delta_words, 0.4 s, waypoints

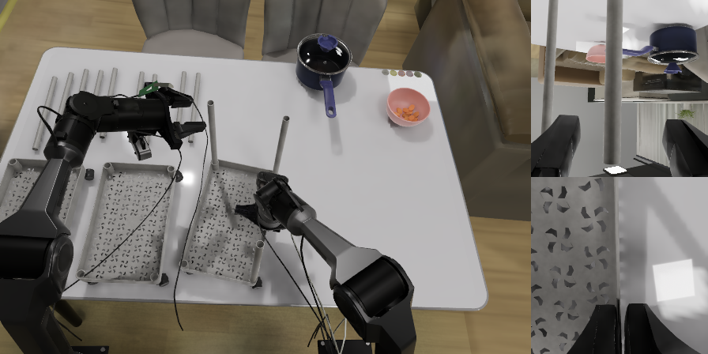R 72 861 343, 2 99 12, 98 0 -19, 2. L -101 647 495, 78 46 41, -45 -3 89, 50. Camera 919, 7 88 48, 100 -8 0

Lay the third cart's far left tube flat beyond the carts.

R right 3 down 3 near 3 tipnear 1 tipright 1 close 2 L right 27 down 3 away 7 tipnear 1 cw 1 open 1
